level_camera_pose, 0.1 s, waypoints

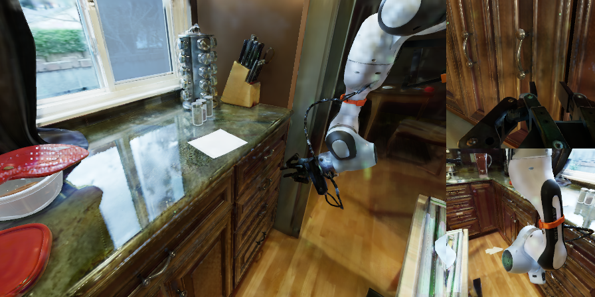R 275 544 766, -69 55 47, -45 -83 32, 34. Camera 338, 0 48 87, 100 0 0
R569636441431555547455417532034

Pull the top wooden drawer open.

R567616434432558545452418532033
